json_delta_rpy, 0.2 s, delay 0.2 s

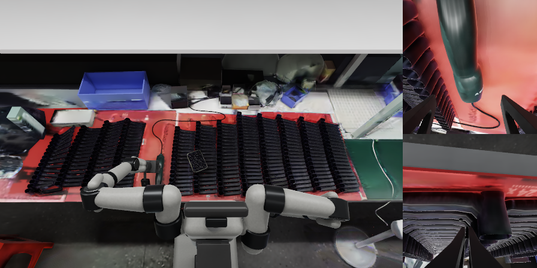R 209 -235 56, 52 11 -85, -15 99 4, 4. L 339 320 100, 31 -20 -93, 7 98 -19, 67. Camera -124 41 1289, 50 1 -86, 2 -100 1

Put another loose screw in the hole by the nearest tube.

{"right": {"position": {"x": -2.1, "y": 0.0, "z": -3.8}, "rotation": {"roll": 0.4, "pitch": 0.7, "yaw": -0.1}, "grip": 0.00}, "left": {"grip": 0.76}}
